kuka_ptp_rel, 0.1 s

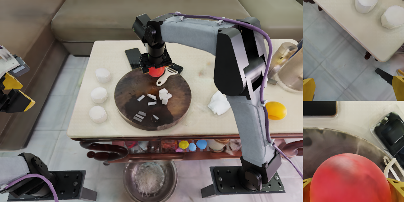R joints 37 130 113 -56 14 18, 433 -39 78, 37 -3 -93, 26 -96 13, 69. L joints 34 74 65 -75 28 78, 225 371 173, 34 -34 -88, -71 -70 0, 85. Camera -77 -4 549, 58 -2 -82, -3 -100 1

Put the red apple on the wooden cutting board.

R: PTP_REL {A1 -0.03, A2 -0.05, A3 -0.05, A4 0.00, A5 -0.05, A6 0.02}
R: GRIP(58.6)
L: GRIP(85.5)
